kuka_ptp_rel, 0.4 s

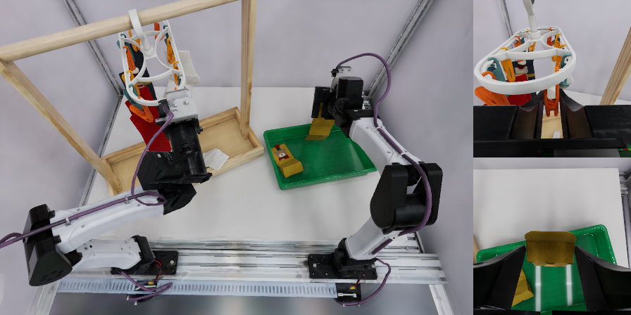R joints 4 97 76 -12 5 2, 488 -284 190, 84 -2 -55, -2 -100 1, 76. L joints -59 70 55 61 -69 45, 288 159 431, 92 28 26, 29 -96 -1, 19. Camera -121 8 864, 51 2 -86, 2 -100 -1

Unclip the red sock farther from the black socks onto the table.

R: PTP_REL {A1 -0.05, A2 -0.03, A3 0.08, A4 -0.08, A5 -0.05, A6 -0.03}
R: GRIP(70.9)
L: PTP_REL {A1 0.01, A2 4.60, A3 2.79, A4 4.75, A5 -1.01, A6 2.99}
L: GRIP(12.5)
